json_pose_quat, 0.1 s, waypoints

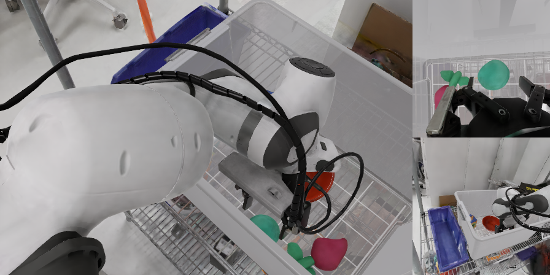R 645 -56 54, -34 -18 -92, -2 98 -18, 88. Camera 381 -173 829, 35 37 -86, 73 -69 0
{"arm": {"position": [0.645, -0.056, 0.054], "rotation": [0.171, -0.006, -0.981, 0.092], "gripper": 0.088}}

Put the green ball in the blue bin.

{"arm": {"position": [0.641, -0.062, 0.044], "rotation": [0.155, -0.010, -0.984, 0.087]}}
